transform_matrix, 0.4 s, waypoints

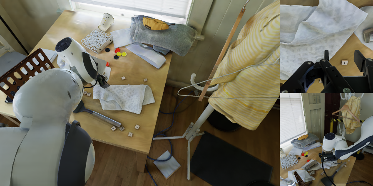R 615 423 96, 31 -9 -95, 38 93 4, 49. Camera 301 -46 868, 41 31 -85, 62 -79 1
matrix: -0.873 0.376 0.312 0.615 0.367 0.926 -0.090 0.423 -0.322 0.036 -0.946 0.096; gripper: 0.049

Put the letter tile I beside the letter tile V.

matrix: -0.857 0.323 0.402 0.708 0.292 0.947 -0.137 0.426 -0.424 0.000 -0.906 0.078; gripper: 0.055
